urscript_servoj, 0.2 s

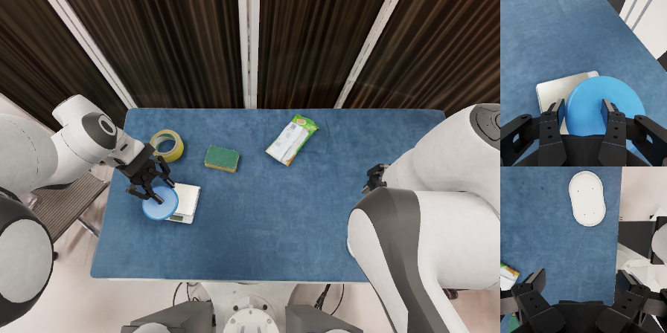R joints -1 -42 1 -154 0 112 45, 322 -251 306, -2 -2 -100, -100 0 2, 85. L joints 5 20 8 -127 -29 112 102, 422 252 88, -37 -50 -78, -88 45 13, 44. Camera 194 -12 846, 38 2 -92, 3 -100 0
servoj([-0.0111, -0.7256, 0.0186, -2.6937, -0.0019, 1.9532, 0.7865]) # right
rq_move(0) # right
servoj([0.0864, 0.3410, 0.1337, -2.2206, -0.5035, 1.9602, 1.7792]) # left
rq_move(124) # left

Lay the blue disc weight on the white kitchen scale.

servoj([0.0621, 0.3712, 0.1026, -2.1797, -0.5321, 1.9660, 1.7332]) # left
rq_move(244) # left
